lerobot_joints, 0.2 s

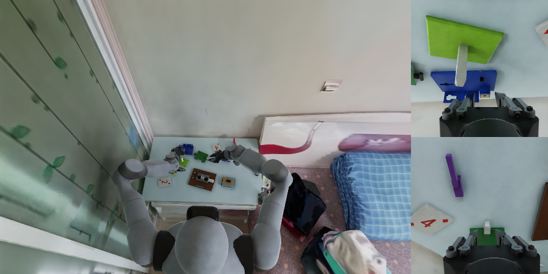R joints 23 70 -98 58 -96 5 23, 647 -5 27, 26 61 -75, -92 40 1, 33. L joints -24 -61 107 -70 55 15 20, 732 208 30, 79 -6 -61, 7 100 0, 37. Camera -103 -24 1396, 56 3 -83, 3 -100 -2
{"right_j1.pos": 22.6, "right_j2.pos": 70.1, "right_j3.pos": -97.8, "right_j4.pos": 57.5, "right_j5.pos": -95.7, "right_j6.pos": 5.3, "right_j7.pos": 23.4, "right_grip.pos": 36, "left_j1.pos": -24.3, "left_j2.pos": -60.7, "left_j3.pos": 107.4, "left_j4.pos": -69.8, "left_j5.pos": 54.7, "left_j6.pos": 14.8, "left_j7.pos": 20.3, "left_grip.pos": 41}

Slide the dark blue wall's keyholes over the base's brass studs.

{"right_j1.pos": 21.9, "right_j2.pos": 71.1, "right_j3.pos": -97.6, "right_j4.pos": 56.3, "right_j5.pos": -95.6, "right_j6.pos": 5.0, "right_j7.pos": 23.4, "right_grip.pos": 36, "left_j1.pos": -23.5, "left_j2.pos": -61.5, "left_j3.pos": 107.1, "left_j4.pos": -68.0, "left_j5.pos": 54.3, "left_j6.pos": 14.3, "left_j7.pos": 19.5, "left_grip.pos": 40}
